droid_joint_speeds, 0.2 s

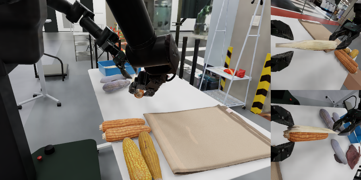R joints 74 -132 -24 -89 -80 -16 39, 410 -182 93, -1 74 -68, 94 -21 -25, 43. L joints -66 55 -101 -98 3 -12 -7, 451 33 105, 32 -80 -51, -69 17 -70, 33. Camera 189 -874 426, 26 88 -40, 96 -28 0

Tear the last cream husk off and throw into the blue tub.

[0.00, 0.00, 0.00, 0.00, 0.00, 0.00, 0.00, 0.65, 0.02, -0.07, 0.00, 0.05, 0.00, 0.02, 0.02, 0.67]
